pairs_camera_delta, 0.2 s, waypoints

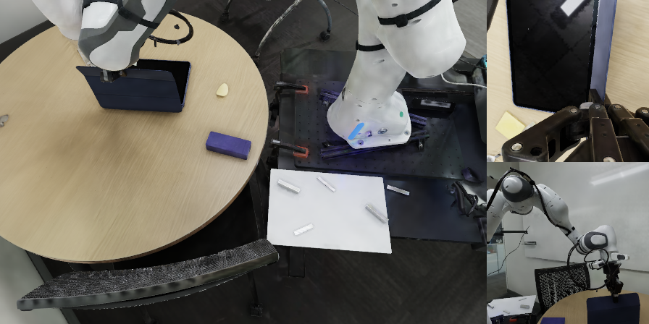R -319 -237 877, 3 20 98, -4 98 -20, 3. Camera 848, 0 -46 -89

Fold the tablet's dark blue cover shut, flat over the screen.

position x=+7 y=-31 z=+0 rotation rx=-10.9 ry=-1.4 rz=-0.4 grip=-3
